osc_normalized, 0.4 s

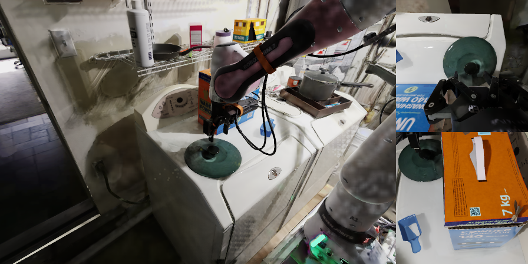R 448 95 103, -1 -1 -100, -4 100 -1, 78. Camera 1 537 564, 65 -49 -58, -59 -80 2

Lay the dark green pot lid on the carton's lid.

[-0.001, 0.021, -0.049, 0.005, 0.001, -0.004, -0.74]
